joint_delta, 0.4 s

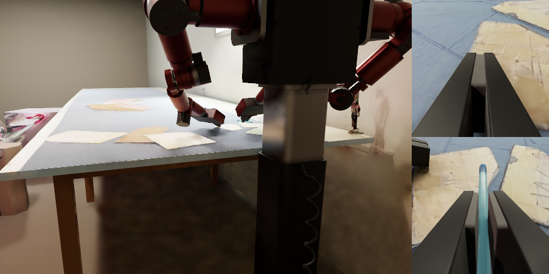R joints 125 -117 50 61 150 68 44, 493 -73 52, 77 6 -64, 11 -99 3, 7. L joints -125 -112 96 -20 108 -26 -77, 588 26 20, 49 -74 -47, -84 -55 0, 0. Camera -811 572 273, 92 -32 -21, -32 -95 0

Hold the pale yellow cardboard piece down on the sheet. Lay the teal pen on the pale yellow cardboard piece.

R534473631414549329322493
